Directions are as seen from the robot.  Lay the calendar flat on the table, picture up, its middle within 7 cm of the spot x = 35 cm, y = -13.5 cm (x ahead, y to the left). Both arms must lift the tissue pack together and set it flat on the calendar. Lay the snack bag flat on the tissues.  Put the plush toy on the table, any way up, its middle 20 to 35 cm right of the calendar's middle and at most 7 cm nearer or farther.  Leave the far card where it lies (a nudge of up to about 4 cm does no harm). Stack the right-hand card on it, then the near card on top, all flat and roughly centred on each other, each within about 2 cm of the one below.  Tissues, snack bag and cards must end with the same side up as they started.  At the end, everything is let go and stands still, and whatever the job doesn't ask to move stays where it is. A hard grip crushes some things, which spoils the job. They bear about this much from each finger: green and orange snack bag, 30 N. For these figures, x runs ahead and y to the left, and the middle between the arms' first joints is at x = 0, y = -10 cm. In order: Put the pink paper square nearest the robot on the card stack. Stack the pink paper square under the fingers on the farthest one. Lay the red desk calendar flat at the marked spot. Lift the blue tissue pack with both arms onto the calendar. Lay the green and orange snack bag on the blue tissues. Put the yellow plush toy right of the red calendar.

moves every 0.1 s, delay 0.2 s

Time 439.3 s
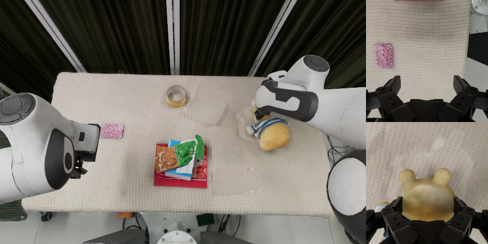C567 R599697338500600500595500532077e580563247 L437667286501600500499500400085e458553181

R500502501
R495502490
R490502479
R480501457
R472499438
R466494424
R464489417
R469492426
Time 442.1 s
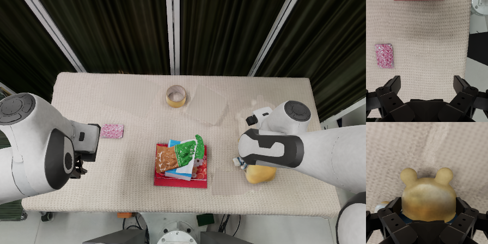C567 R584706307500600500594500533085e574555235 L437667286501600500499500400085e458553181

R500492499
R500485499
R500475499
R500465499
R500448499
R500434500
R498424501
R496419501
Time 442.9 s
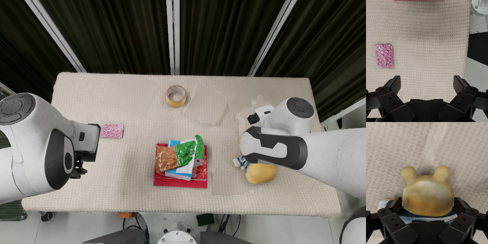C567 R585701307501600498594500533085e573554230 L437667286501600500499500400085e458553181

R494428500
R493439500502499503500
R492460499501499503500
R492476500501499504500
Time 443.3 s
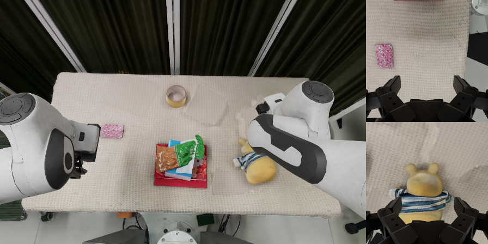C567 R586682307503600499595497532085e569549215 L437667286501600500499500400085e458553181

R492487500501499504500
R492491501500499504500
R492492501500499504500
R492492501500499504500
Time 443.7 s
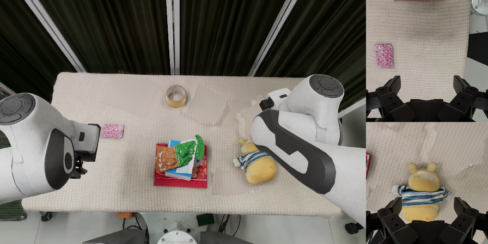C567 R586676307504600499595497532085e567548210 L437667286501600500499500400085e458553181

R493491502501499503500
R495492502
R498493500
R500496499
